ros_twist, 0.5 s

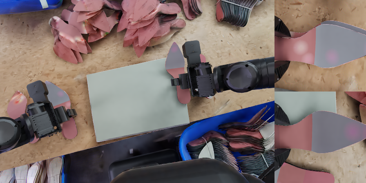R 379 -218 70, 34 -1 -94, -3 -100 0, 49. L 334 275 43, 19 4 -98, 20 -98 0, 48. Camera 165 17 760, 29 -6 -96, -21 -98 0

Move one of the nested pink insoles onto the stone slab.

right_twist: {linear: {x: -0.001, y: 0.001, z: -0.013}, angular: {x: 0.00, y: 0.00, z: 0.00}}
right_gripper: {position: 0.028}
left_twist: {linear: {x: -0.010, y: -0.133, z: 0.062}, angular: {x: 0.00, y: 0.01, z: -0.34}}
left_gripper: {position: 0.028}
